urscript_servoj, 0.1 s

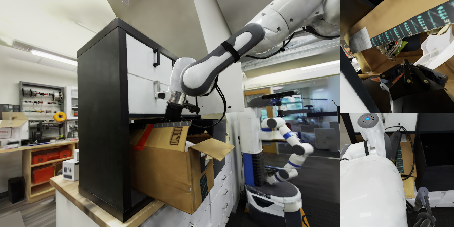R joints 10 17 -6 -104 -5 143 -65, 723 49 276, 39 -6 -92, -88 27 -39, 1. Camera 367 522 356, 57 -82 6, -82 -57 -5
servoj([0.1751, 0.2881, -0.0972, -1.8144, -0.0917, 2.5039, -1.1335])
rq_move(253)

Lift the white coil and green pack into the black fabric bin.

servoj([0.1904, 0.3079, -0.1201, -1.8570, -0.1386, 2.6520, -1.0900])
rq_move(254)
